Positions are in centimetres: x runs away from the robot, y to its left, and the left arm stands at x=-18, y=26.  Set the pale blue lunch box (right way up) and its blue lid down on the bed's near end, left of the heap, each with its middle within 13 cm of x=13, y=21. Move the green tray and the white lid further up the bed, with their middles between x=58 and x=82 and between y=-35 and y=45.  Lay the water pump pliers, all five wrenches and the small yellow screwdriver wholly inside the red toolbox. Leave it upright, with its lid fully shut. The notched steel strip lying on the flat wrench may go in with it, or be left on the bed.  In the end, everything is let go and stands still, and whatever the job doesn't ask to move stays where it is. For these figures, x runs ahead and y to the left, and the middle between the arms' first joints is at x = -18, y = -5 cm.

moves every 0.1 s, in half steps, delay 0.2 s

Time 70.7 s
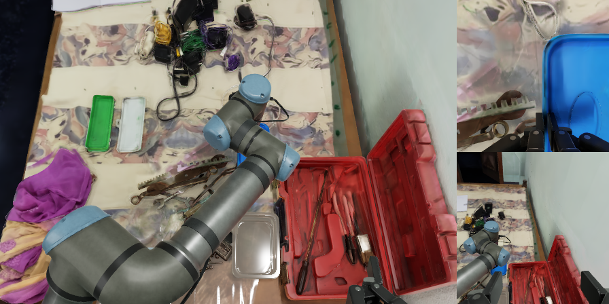C566 R549606270517556581599489487088 L506767379491600499600509501009

hold
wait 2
L476494476
L452488454
L419478423
L404474412
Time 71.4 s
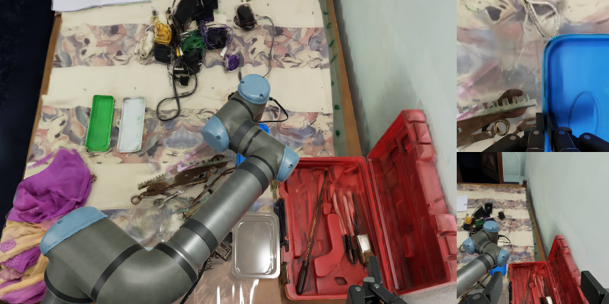C566 R549606270517556581599489487088 L504766377491600499600509501009

L392476399
L393480401
L390486400502500498492
L390488400
L390494400501500494492
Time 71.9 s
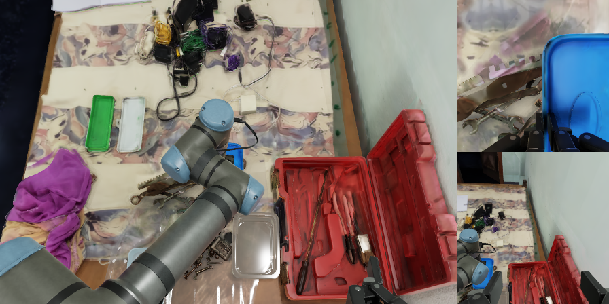C566 R549606270517556581599489487088 L482761356491600500600509501009

L392496399499500494492
L390500400499500492492
L392500399
L390502400499500494492
L392502397499500494492
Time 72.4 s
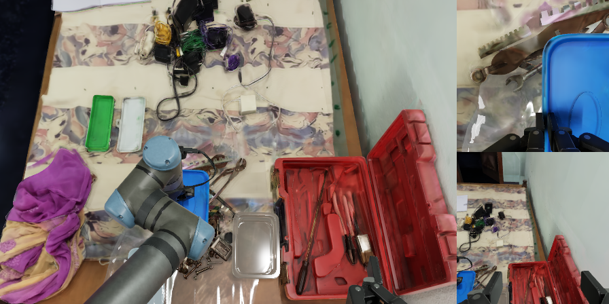C566 R549606270517556581599489487088 L460759335495600500600505501009

L392502399499500494492
L392502397501500494492
L390502398501498494492
L392500397499498494492
L392500399499500494492
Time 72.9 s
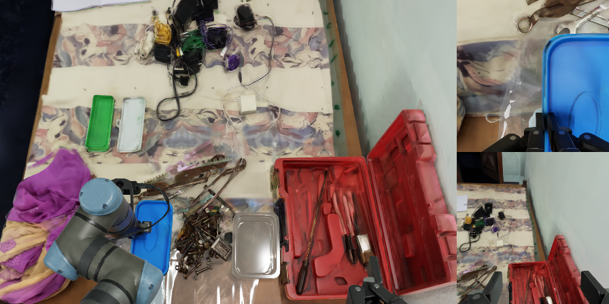C566 R549606270517556581599489487088 L432759309500600500600499501009

L392502397499500494492
L397518403499500494492
L405534410499500494492
L434564438
L458584462
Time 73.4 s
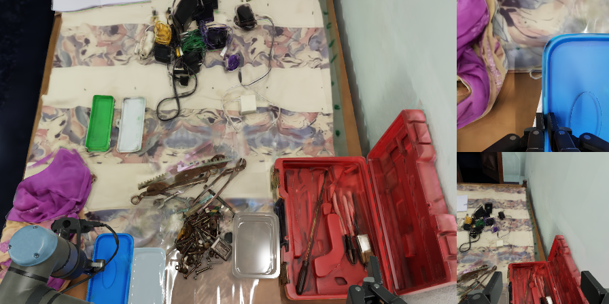C566 R549606270517556581599489487088 L410759288505600500600495501009

L485596485
L493592493
L500570498
L500554496
L500526498498500500514
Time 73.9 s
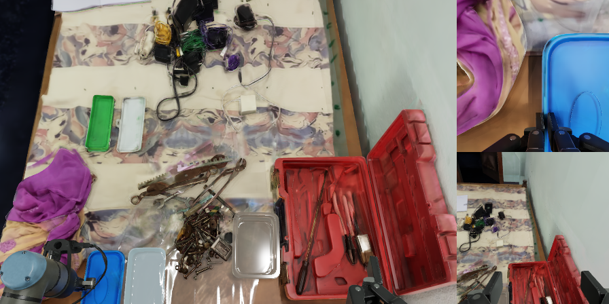C566 R549606270517556581599489487088 L401778280507600501600493501009

L500512496498500500514
L500500498500500500514
hold
hold
hold
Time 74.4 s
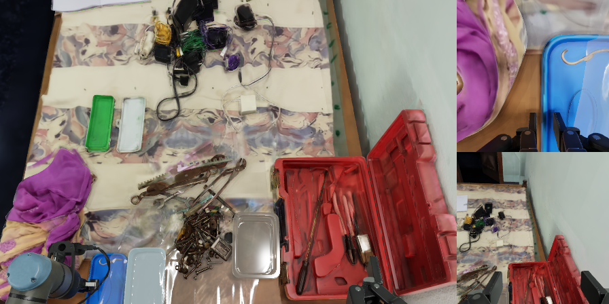C566 R549606270517556581599489487088 L401783279507600500600493501023

hold
L500470498
L500438500
L507394507500502498500
L515378511500504496500
L553408535497516484500
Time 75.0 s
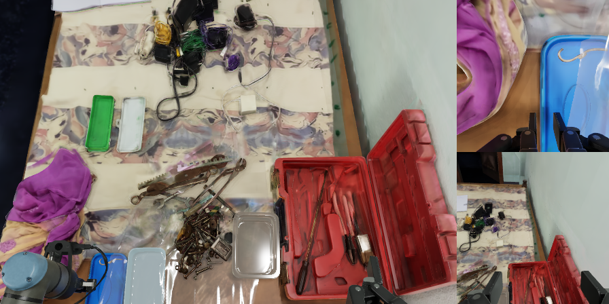C566 R549606270517556581599489487088 L401776279507600500600493501023

L587452556494526474500
L615502574491534467500
L619514575491536465500
L621524575491536465500
L619522575491536465500
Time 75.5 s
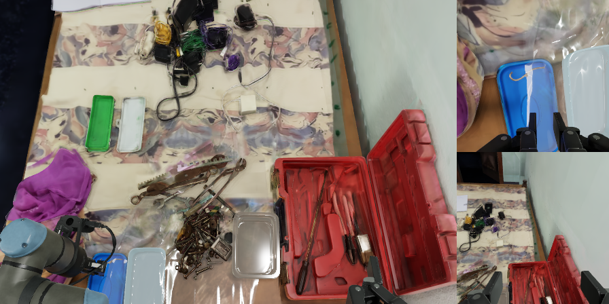C566 R549606270517556581599489487088 L417763290523597493596476485023

L622524577491536465500
L620524577491536465500
L602520565491532471500
L585516552494526476500
L547510528497514486500
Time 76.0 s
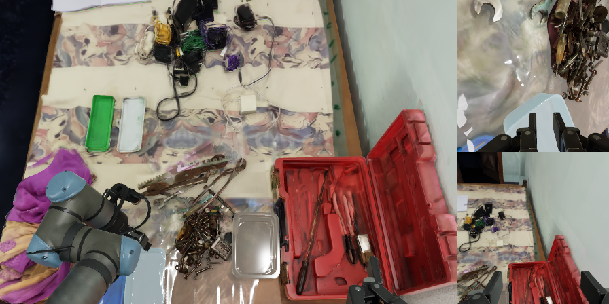C566 R549606270517556581599489487088 L444768307544586476578450463023

L521504512499506494500
hold
hold
hold
hold
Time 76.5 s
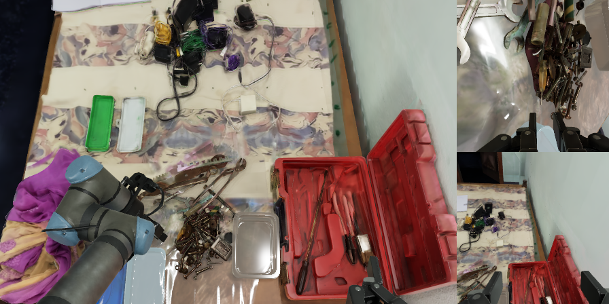C566 R549606270517556581599489487088 L453770312549582470570443458023

L521516510500494500500
L542530520500488500500
L553550513498488500500
L548554502498492500500
L533546493
L521532492
L510514495
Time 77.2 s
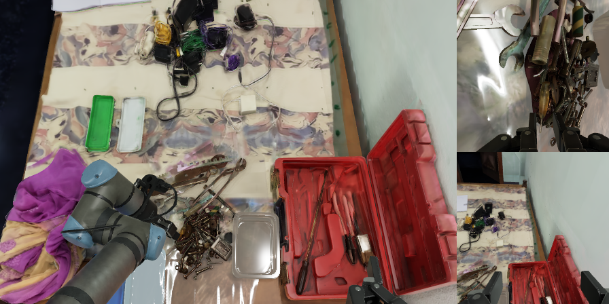C566 R549606270517556581599489487088 L461778314551582473573443462023

L504506496
L500502500500500500478
L500502500500500500478
L500500500500500500480
L500502498500500500492
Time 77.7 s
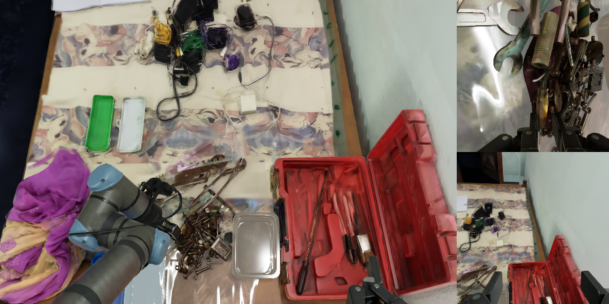C566 R549606270517556581599489487088 L463780314551582474573443463015

L500502498500500500492
L500502498500500500492
hold
L492488499
L482476500
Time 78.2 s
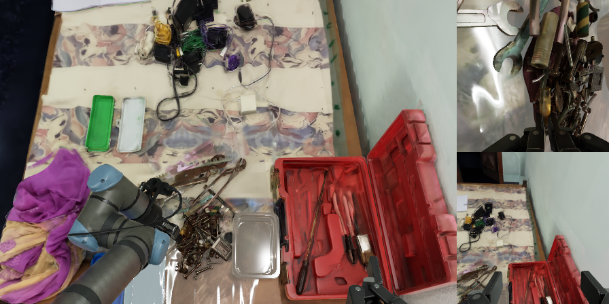C566 R549606270517556581599489487088 L463780314551582474573443462009

L477454508
L477442516
L482438518
L483442516
L491464509
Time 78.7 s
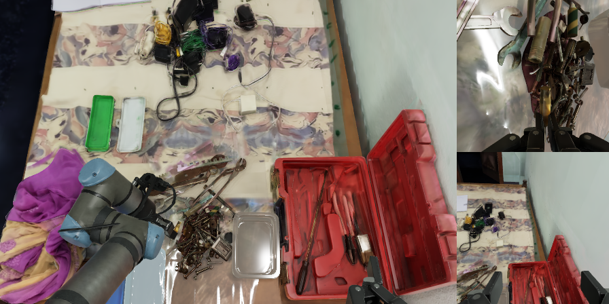C566 R549606270517556581599489487088 L460773315551582473573443463009

L497484506
hold
hold
L531486507
L563472512
L610458520500496502492
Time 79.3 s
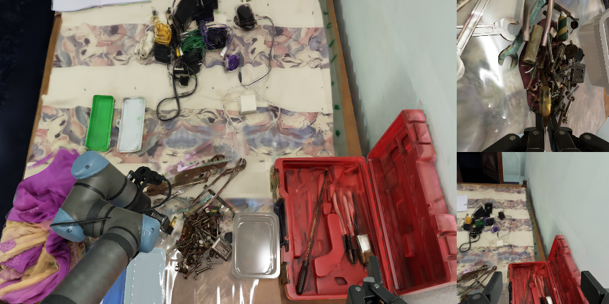C566 R549606270517556581599489487088 L458767316551582473573443463009

L629454522503494506492
L645460525503490512492
L645470525504488518492
L649484527506480524492
L649492529507476530492
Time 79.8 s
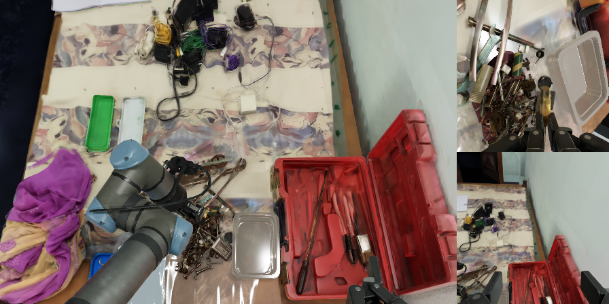C566 R549606270517556581599489487088 L484758321548585477577447465009

L649500527507474533492
L647500529507474533492
L647502525509474535492
L647502527509472535492
L649504525507472535492
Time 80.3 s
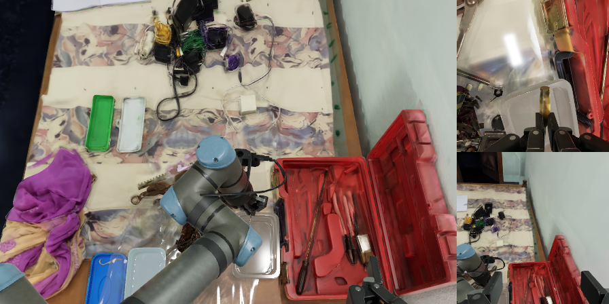C566 R549606270517556581599489487088 L515757327531594488592467478009

L647504527507472533492
L626504521507476530492
L606502518506480526492
L557504509503490514492
L524502504501496506492
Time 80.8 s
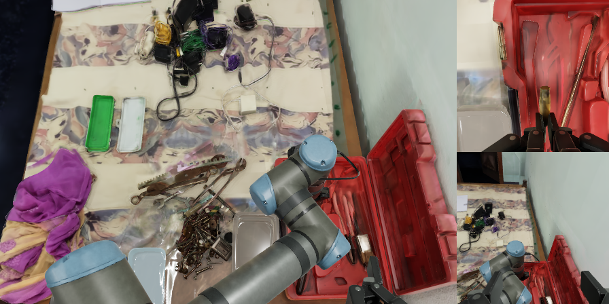C566 R549606270517556581599489487088 L548757333506600498600494497009

hold
hold
hold
hold
L502524500
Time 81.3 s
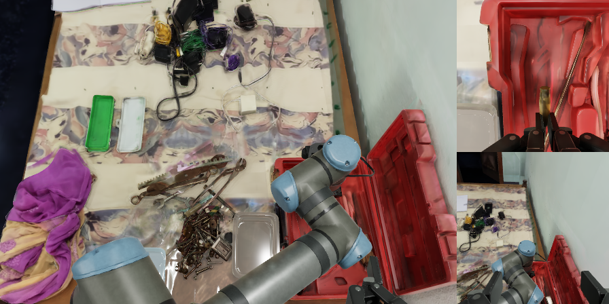C566 R549606270517556581599489487088 L555757334499600500600501502009

L502548500
L502570500
L502574500
L502574500
L502572500
L502556498
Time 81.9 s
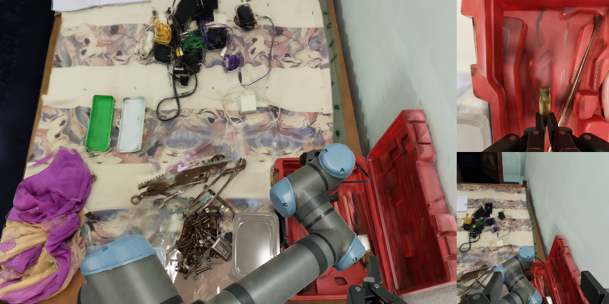C566 R549606270517556581599489487088 L555769334499600500600501502009

L500542498
L500520498500502500514
L500510498500502500511
L502502500500502500511
L500500498
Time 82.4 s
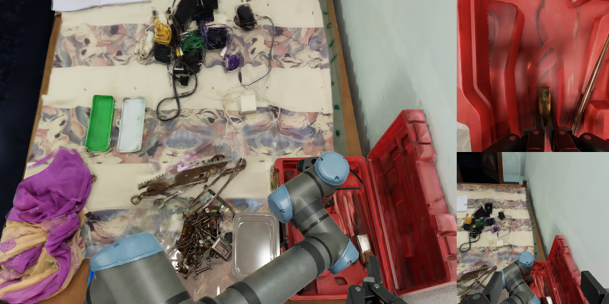C566 R549606270517556581599489487088 L556779334499600500600501502009

L502500500
hold
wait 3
L500470500
L500440500
L490400503500504498500
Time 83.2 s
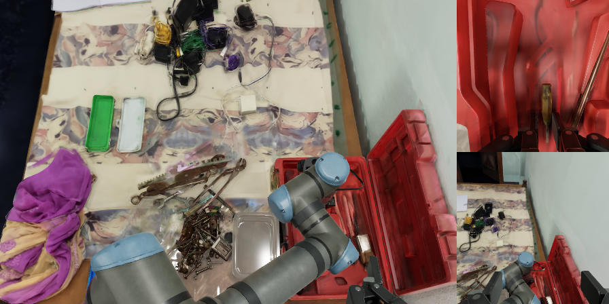C566 R549606270517556581599489487088 L556779334499600500600501501020

L481382508500508498500
L436408524500522498505
L401446537502532500505
L372486546502542500510
L372498548502544500505
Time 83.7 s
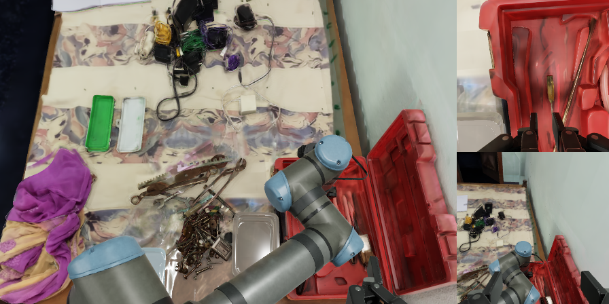C566 R549606270517556581599489487088 L549760336500600499600500492023

L370506548500546500510
L370506548500544500505
L370506548500544500510
L368506548500544500505
L370506546500546500510
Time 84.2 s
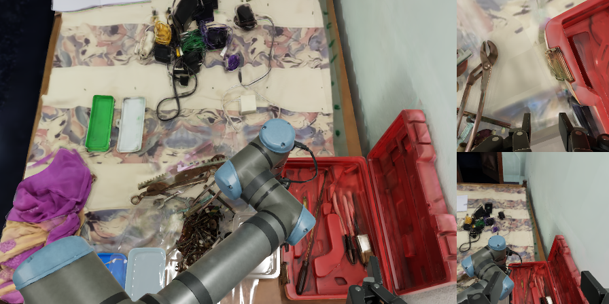C566 R549606270517556581599489487088 L520760347500600500591500458035

L370506546500544500505
L370508548500544498509
L368506548500544498505
L368506546500546500510
L369506544502544500506
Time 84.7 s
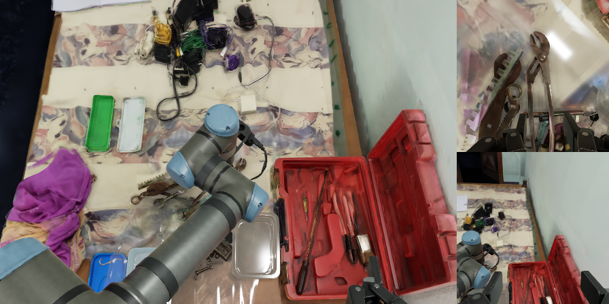C566 R549606270517556581599489487088 L490762357500600499570500428048

L389506538502538500508
L409504532500530500500
L449502519500516500500
L477502510500506500500
hold
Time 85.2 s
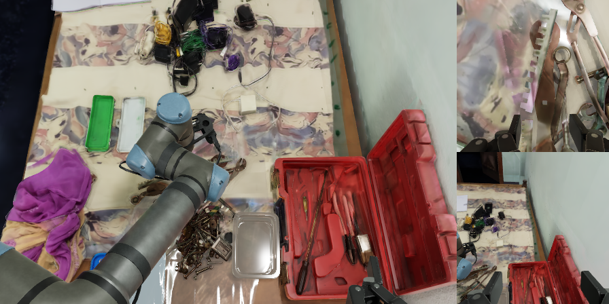C566 R549606270517556581599489487088 L465763366500600500545500411058

hold
hold
L517518510498496504500
L536534523497494506500
L559560535495490511500
L566574538493488511500
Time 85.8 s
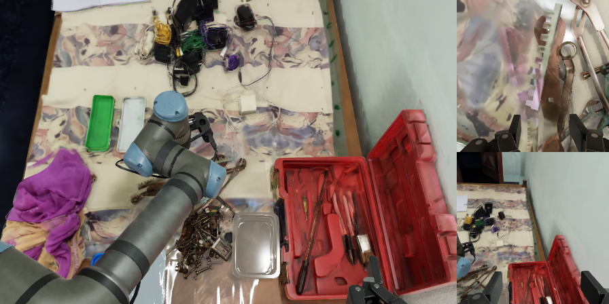C566 R549606270517556581599489487088 L464764367499600500544500410058

L549580526495490509500
L525574512497496506500
L506544497
L505522493
L507504487
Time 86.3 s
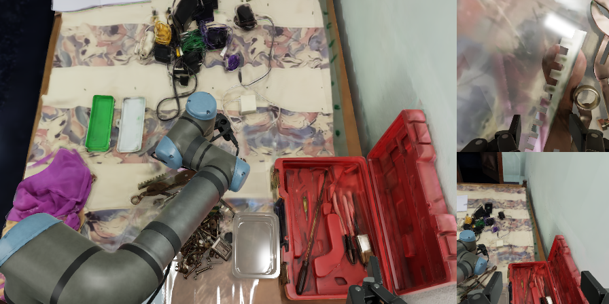C566 R549606270517556581599489487088 L475781373492600495550500414058

L511500485
L509500487
L506502495
L504506500
L502508500
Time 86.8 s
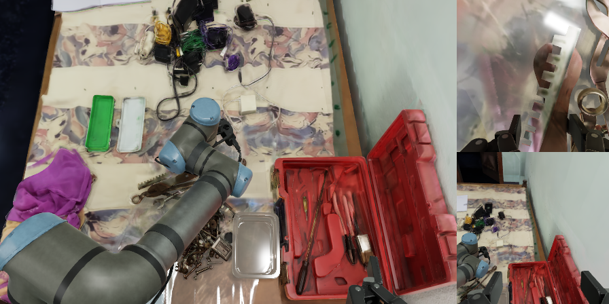C566 R549606270517556581599489487088 L476783371492600495550500414058

L502508500
L502506498
L502502498500500500491
L502500498500500498491
L502500498500500500460
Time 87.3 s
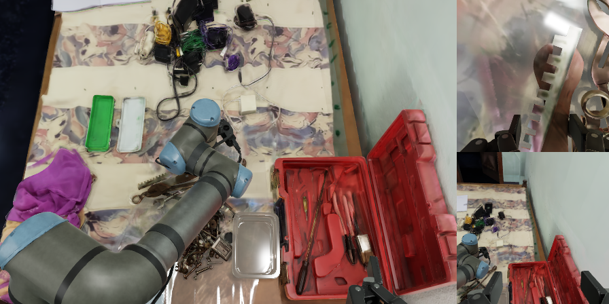C566 R549606270517556581599489487088 L477784371492600495550500414058

L502498500500500500460
L498496502500500500460
L500492500500500500467
L500494502502500500466
L500496500502498500466
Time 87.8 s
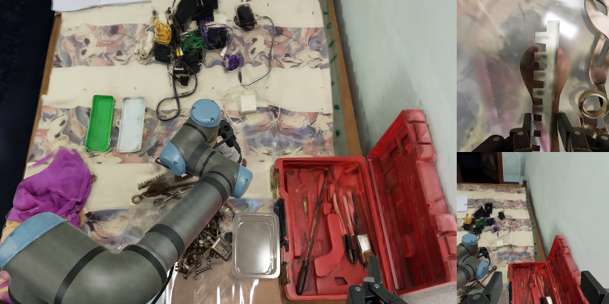C566 R549606270517556581599489487088 L477784371492600495550500414034

hold
L502496500
L502496500
L502496500
hold
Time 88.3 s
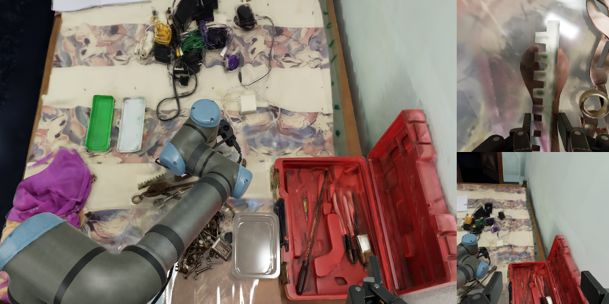C566 R549606270517556581599489487088 L477784371492600496551500414034

hold
L500476500
L500454502
L498434502
L498432504
L498456502
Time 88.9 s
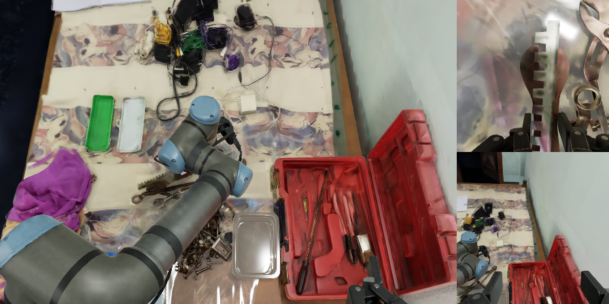C566 R549606270517556581599489487088 L477778371492600496551500414034

L498480504
hold
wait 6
L529488489
L558472481
L603452466
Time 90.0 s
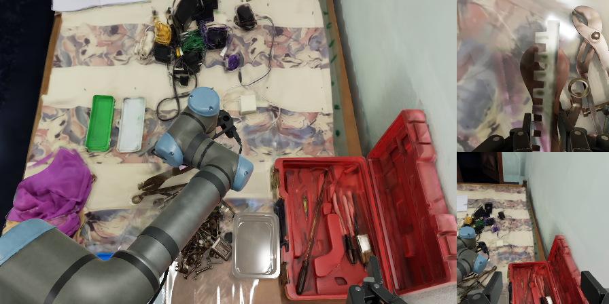C566 R549606270517556581599489487088 L477771371492600496551500414034

L623440461500498500490
L639444455500490500490
L639454455500482500490
L642472453500470500490
L644482451500464500490
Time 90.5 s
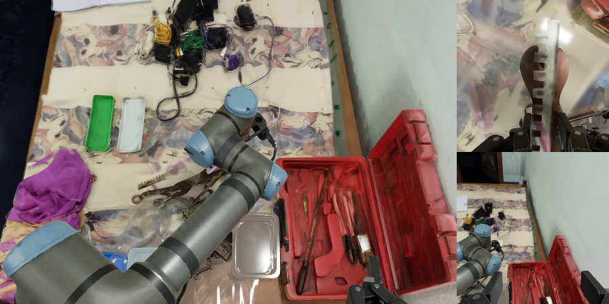C566 R549606270517556581599489487088 L498761364492600495553500415034

L646494451500456498490
L646500453502452498490
L646502453502450500490
L646502451500450500490
L646502451500450500490
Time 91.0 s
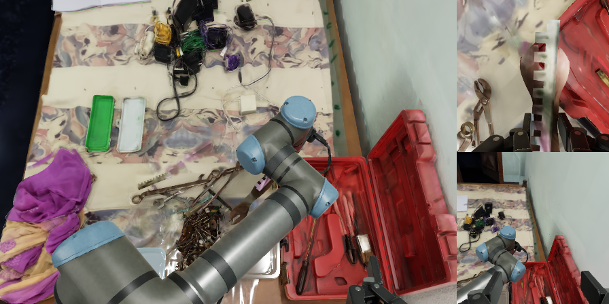C566 R549606270517556581599489487088 L534757353495600494578500438034

L646502451500450500490
L646502451500450500490
L646502451500450500490
L633524456500454500490
L619546459500458500490
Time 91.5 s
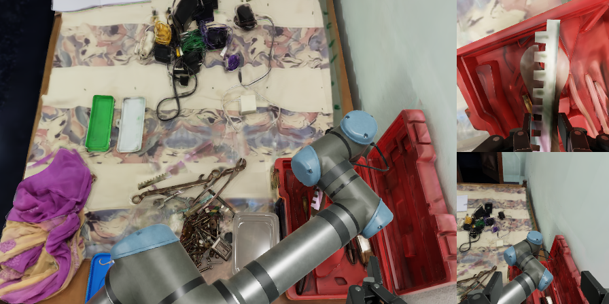C566 R549606270517556581599489487088 L564757343497600493595500470034

L576574473500474500490
L547584482500484500490
L515574493
L508556495
L502528496500502500514
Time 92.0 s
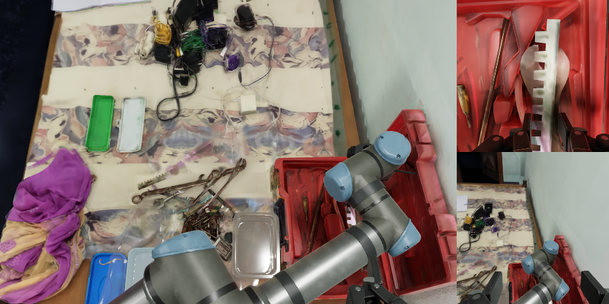C566 R549606270517556581599489487088 L587769336500600493600500498034

L502514496500502500508
L502502496500500500508
L502498498
hold
hold
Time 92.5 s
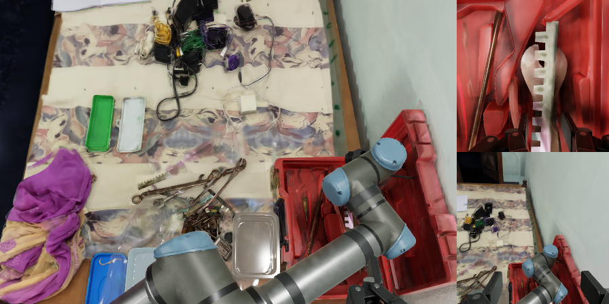C566 R549606270517556581599489487088 L587775336500600492600500498042

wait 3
L500466500
L500432500
L470406505500508500500
L440408507502516500500
L391444514502528500500
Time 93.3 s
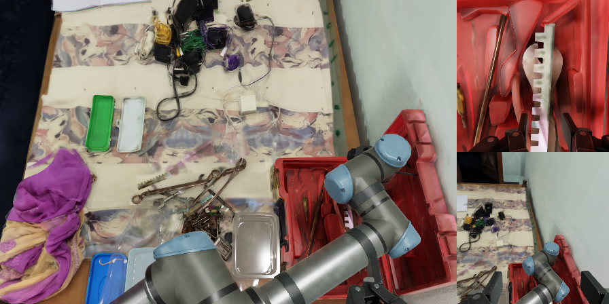C566 R549606270517556581599489487088 L587767335500600493600500498042

L367478520502534498500
L347504522502538498500
L349504522502536498500
L349506520502536500495
L351506520502538500495
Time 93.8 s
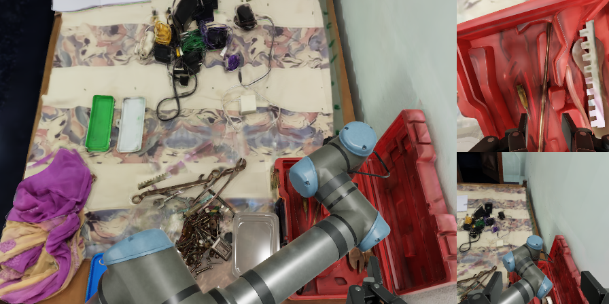C566 R549606270517556581599489487088 L561758338499600494597499474042

L351506522502538498494
L349506522502538498500
L349506522502536498500
L351506520502536500500
L349506520502536500500
